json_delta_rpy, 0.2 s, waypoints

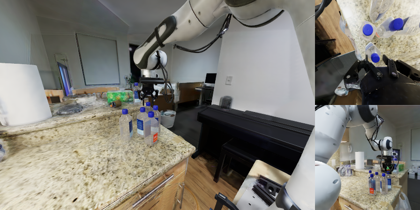R 666 29 170, 0 0 -100, 34 94 0, 60. Camera 98 362 363, 77 -56 -29, -58 -81 2

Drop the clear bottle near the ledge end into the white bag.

{"arm": {"position": {"x": 1.2, "y": -0.2, "z": -2.0}, "rotation": {"roll": -0.1, "pitch": 0.2, "yaw": 0.1}, "grip": 0.63}}
